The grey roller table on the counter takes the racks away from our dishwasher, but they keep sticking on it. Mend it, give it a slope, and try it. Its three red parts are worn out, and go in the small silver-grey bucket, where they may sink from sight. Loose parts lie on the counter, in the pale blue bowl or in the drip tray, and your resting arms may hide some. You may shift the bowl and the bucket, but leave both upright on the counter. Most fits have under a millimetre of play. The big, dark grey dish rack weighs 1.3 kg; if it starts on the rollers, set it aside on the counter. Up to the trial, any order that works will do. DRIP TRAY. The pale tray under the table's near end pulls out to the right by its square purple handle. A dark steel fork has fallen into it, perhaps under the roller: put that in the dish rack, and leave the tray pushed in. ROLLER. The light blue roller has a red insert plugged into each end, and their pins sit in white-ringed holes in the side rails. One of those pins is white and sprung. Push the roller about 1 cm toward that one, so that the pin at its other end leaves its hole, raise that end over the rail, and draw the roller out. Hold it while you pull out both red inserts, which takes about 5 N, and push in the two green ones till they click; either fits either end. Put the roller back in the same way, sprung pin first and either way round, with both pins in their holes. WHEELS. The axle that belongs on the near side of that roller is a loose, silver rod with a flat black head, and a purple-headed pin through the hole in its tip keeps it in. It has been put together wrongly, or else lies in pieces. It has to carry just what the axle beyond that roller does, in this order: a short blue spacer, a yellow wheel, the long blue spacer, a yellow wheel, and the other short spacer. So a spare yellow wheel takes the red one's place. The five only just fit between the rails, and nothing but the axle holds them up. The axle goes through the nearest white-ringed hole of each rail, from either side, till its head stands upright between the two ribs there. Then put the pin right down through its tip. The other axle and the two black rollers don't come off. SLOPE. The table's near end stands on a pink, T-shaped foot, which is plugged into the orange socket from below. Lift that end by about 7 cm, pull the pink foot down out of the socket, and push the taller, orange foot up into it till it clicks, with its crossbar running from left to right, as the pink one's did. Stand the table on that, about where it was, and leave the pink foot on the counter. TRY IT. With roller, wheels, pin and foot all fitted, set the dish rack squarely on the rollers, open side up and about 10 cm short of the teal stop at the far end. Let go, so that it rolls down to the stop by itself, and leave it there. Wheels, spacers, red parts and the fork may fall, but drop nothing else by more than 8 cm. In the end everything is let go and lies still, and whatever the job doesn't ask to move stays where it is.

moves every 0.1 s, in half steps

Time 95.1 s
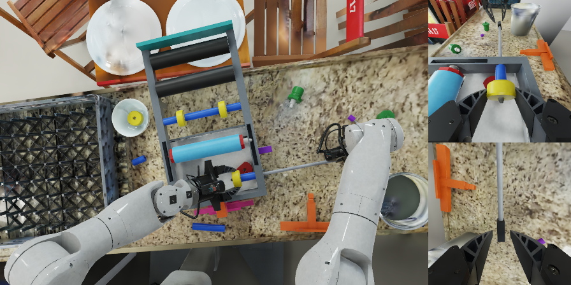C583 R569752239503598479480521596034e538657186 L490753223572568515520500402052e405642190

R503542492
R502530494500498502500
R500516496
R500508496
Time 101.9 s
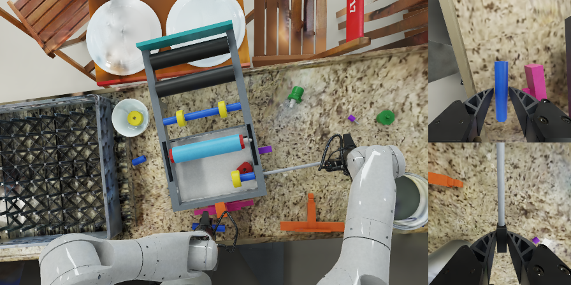C583 R569755239500600500480500598016e543648176 L465774178500600500504500600040e416645190

hold
L500500502500500500461
L500500502500500500461
L500500500500500500476
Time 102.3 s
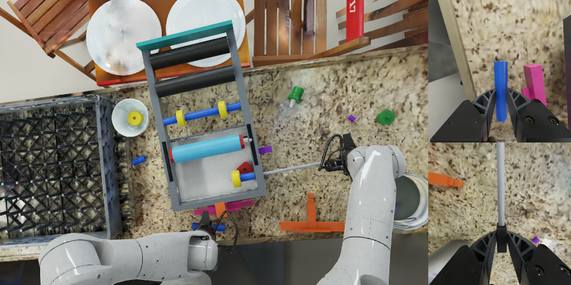C583 R569755239500600500480500598016e543648176 L465774179500600500504500600022e416645190

L500500500500500500479
L500500500500500500479
L500500500500500500479
L498478500
L498456500
L494432504500476500490
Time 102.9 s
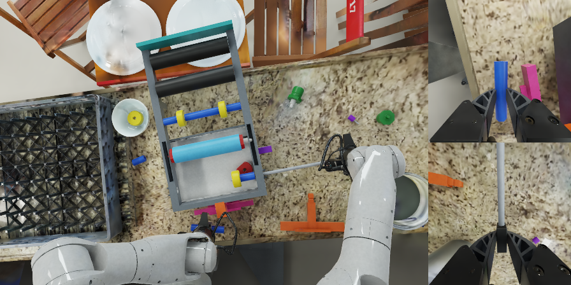C583 R569755239500600500480500598016e543648176 L464768178499600499500501600022e413641187

L488418505502452500490
L483422511504440498490
L481432513504436498490
L485442517504432498490e492436423
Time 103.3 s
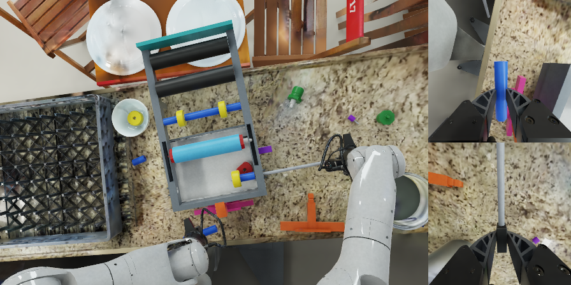C583 R569755239500600500480500598016e543648176 L460754178500600497457502590022e407629177

L487448519504430498490e500442420
L486458527506432500490
L490466529506432500490
L494476530504430500490
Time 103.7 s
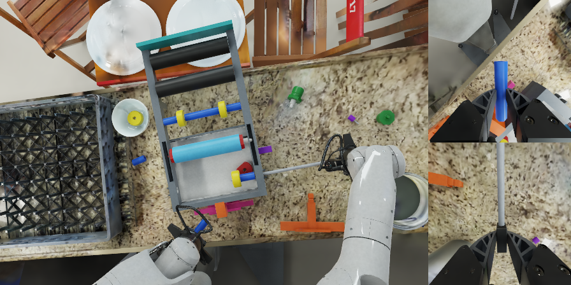C583 R569755239500600500480500598016e543648176 L458746181500600498418502557022e408621164

L496480532504430500490
L498486534504432502490
L498490534504432502490
L500494534504430502490
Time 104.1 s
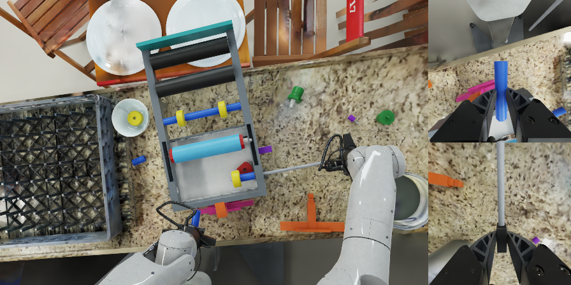C583 R569755239500600500480500598016e543648176 L458744186500600498401501516022e411619159

L500496534504430502490
L502498534504432500490
L500500534502432500490
L501500536502430502490
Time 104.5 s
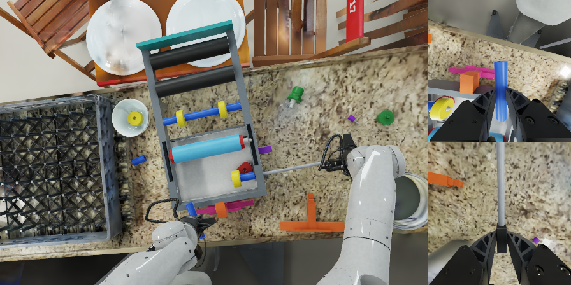C583 R569755239500600500480500598016e543648176 L458743193501600500409500458022e414620159

L503500536500430502490
L505502536500432502490e502512528
L507502539502430502490e498514532
L513502539500430500490
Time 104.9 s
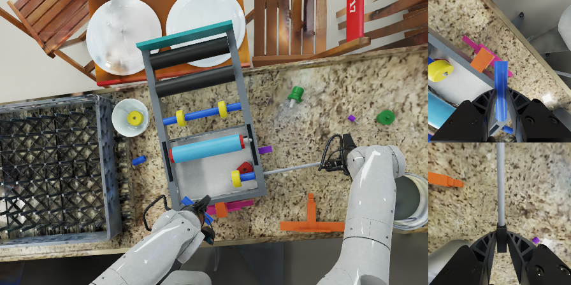C583 R569755239500600500480500598016e543648176 L460743200500600500442500419022e416622163

L515502545500432500490
L518502551500432500490
L524502554500430500490e509528541
L526504558500432502490e507532547
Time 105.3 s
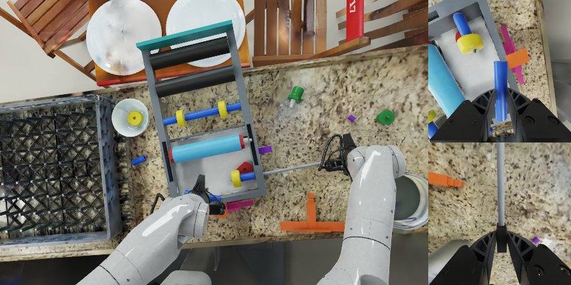C583 R569755239500600500480500598016e543648176 L465743211500600500490500401022e419627169

L530506552498434500490
L521530538500454500490
L510556523500474502490
L498558506498488504490e503536540
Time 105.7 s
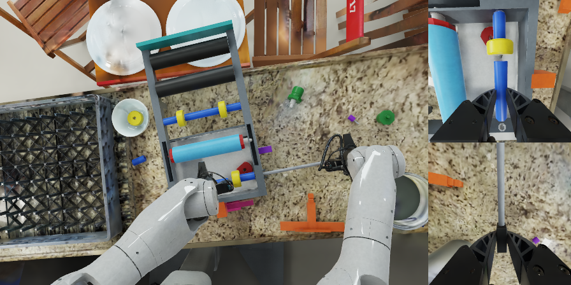C583 R569755239500600500480500598016e543648176 L469749219501600501519501402022e422633176

L494546500e491530537
L498524494
L498508496
hold
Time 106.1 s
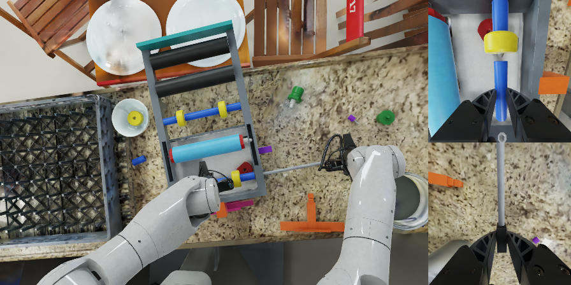C583 R569755239500600500480500598016e543648176 L469754218500600500519500402022e422636180

hold
hold
hold
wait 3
L504500500
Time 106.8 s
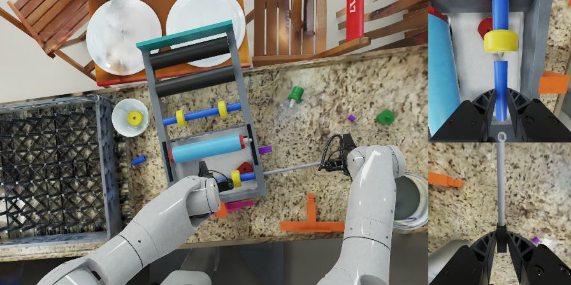C583 R569755239500600500480500598016e543648176 L469754218500600500520500402022e421636180

R500498500 L508500501500498498490
R496498500 L512502501
R494498500 L512502501e493510514
R494500500 L512502501e493512514
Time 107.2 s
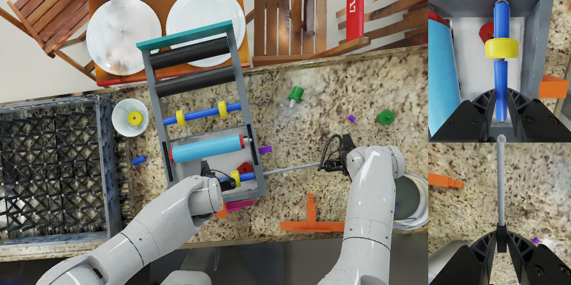C583 R569755239500600500480500598016e543648176 L470754219500600500520500402022e421637181

R494498500 L514500501
R496498500 L508500503
hold
hold
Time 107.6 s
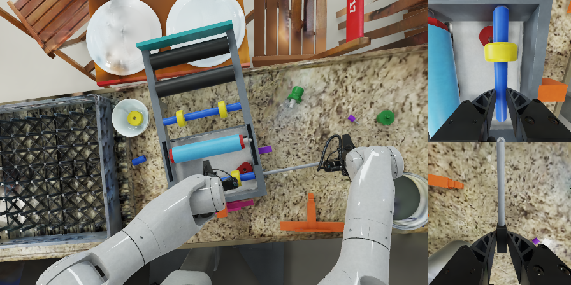C583 R568755238500600500480500598016e543648176 L472754219501600500520500402022e421638182

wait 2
R484500497
R468502494
R451502490 L502500500
R439500490
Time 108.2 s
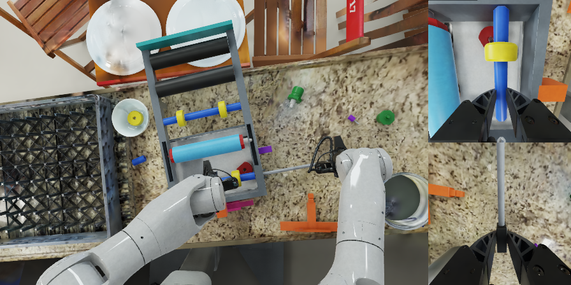C583 R561755237500600500481500598016e541645175 L472754219501600500520500402022e421638182

R433500489 L502500500
R433500489
R435500487 L504500500
R435500487 Le493504508
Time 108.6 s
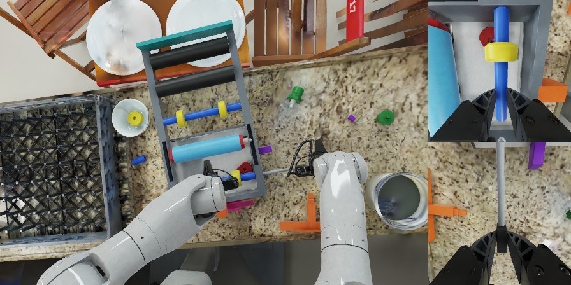C583 R549756234500600500481500598016e537640174 L472754219501600500520500402022e422639182

R449500490 Le491504507
R462500493
R482500497
R492500499
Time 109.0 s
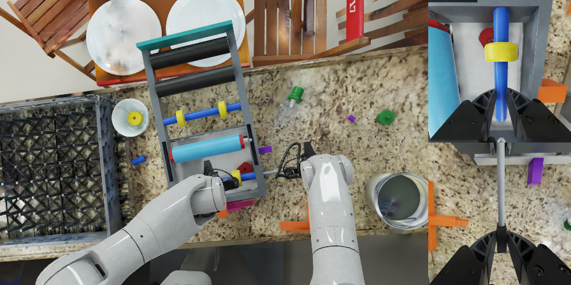C583 R543756233500600500480500598016e535639174 L473754219501600500520500402022e421639183

hold
hold
L500500500500502500539
L500498500500502500539
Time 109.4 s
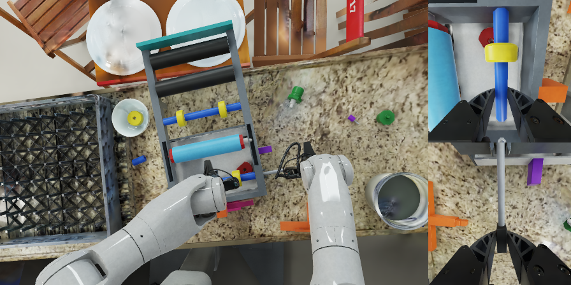C583 R543755233500600500480500598016e535639174 L473754219501600500520500402039e420639183

L498478498500500500531
L496458500500500500511
L466438524500510502500
L439430544502522502500
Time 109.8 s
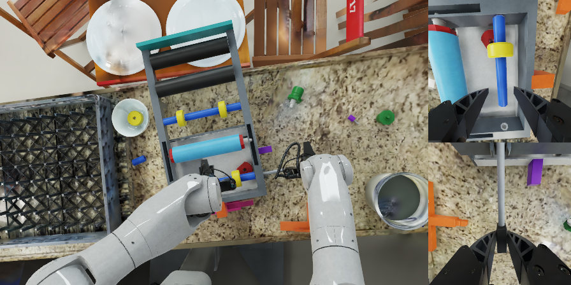C583 R543755233500600500480500598016e535639174 L468745221500600499514499401059e416636181

L413444568504528500500e453472489
L400462577502536500500e456482495
L386478582502538504500
L390486582502538502500
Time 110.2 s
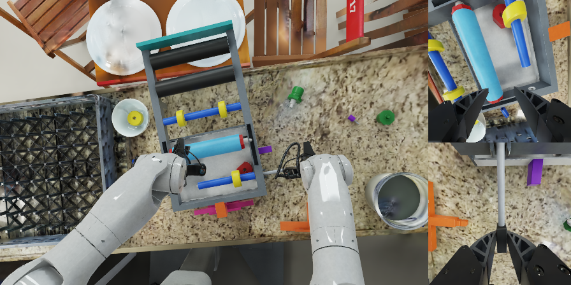C583 R543755233500600500480500598016e535639174 L448738237499600501485501401059e407633181

L388496578500538502500
L388502578500538502500
L388512576500536504500
L388522576500536504500
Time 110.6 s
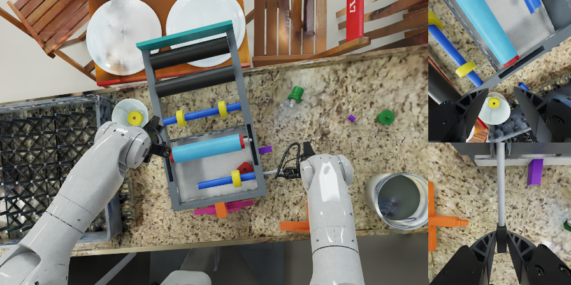C583 R543755233500600500480500598016e535639174 L426738253498600503457501410059e398638187

L392542572500536502500
L395558569500534502500
L412568556498528502500
L424572547498524502500
